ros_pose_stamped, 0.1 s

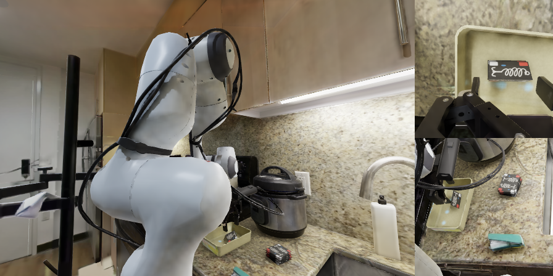R 412 259 60, 4 -2 -100, -100 -9 -4, 67. Camera -100 -287 404, 59 80 6, 81 -59 -4
pose: {position: {x: 0.4123, y: 0.2588, z: 0.0600}, orientation: {x: -0.737, y: 0.676, z: -0.020, w: 0.007}}
gripper: {position: 0.0667}

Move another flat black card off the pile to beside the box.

pose: {position: {x: 0.4192, y: 0.2230, z: 0.0749}, orientation: {x: -0.716, y: 0.698, z: -0.013, w: 0.003}}
gripper: {position: 0.0786}
